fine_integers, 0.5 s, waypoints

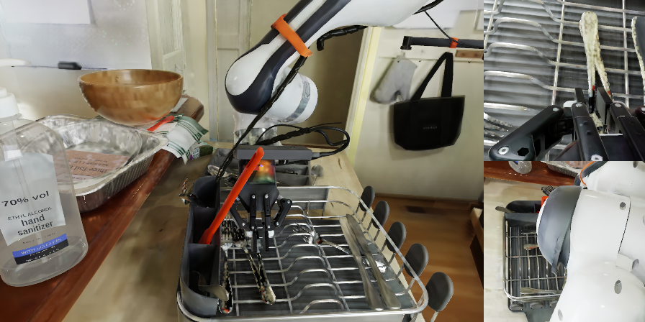R 544 169 71, -29 55 -78, 84 54 6, 20. Camera 405 600 472, 35 -82 -45, -92 -40 3
54429,16911,7109,-11891,-22464,-4899,1981

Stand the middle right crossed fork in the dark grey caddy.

54610,17013,5977,-12085,-22420,-4951,2000
